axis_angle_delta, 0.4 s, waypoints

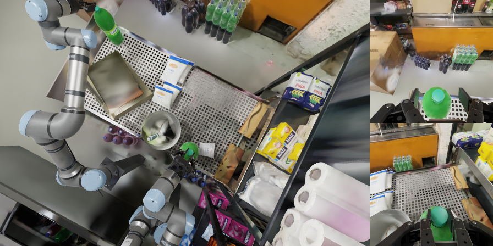R 452 -93 390, 70 -6 -71, -8 -100 0, 31. L 772 770 409, 69 15 -71, 21 -98 0, 74. Camera 493 -39 1333, 6 5 -100, 58 -81 -1

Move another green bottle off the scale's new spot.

right position: -0.8 0.1 -0.1; rotation: -0.25 -0.84 -0.47 0.2; gripper: 0.0
left position: 0.0 0.0 0.0; gripper: 7.4
